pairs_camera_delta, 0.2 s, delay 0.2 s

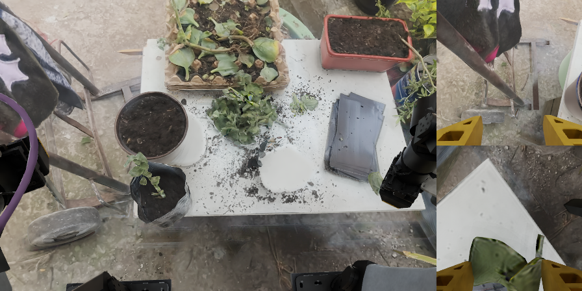R 385 90 681, 21 48 86, -56 77 -29, 48. L -308 13 477, -28 -35 89, 92 -35 15, 43. Camera 719, 2 -35 -94

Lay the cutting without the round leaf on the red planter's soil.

R: position x=+1 y=-7 z=-4 rotation rx=+1.5 ry=+0.7 rz=-4.4 grip=-1 | L: position x=+0 y=+0 z=+0 grip=+1
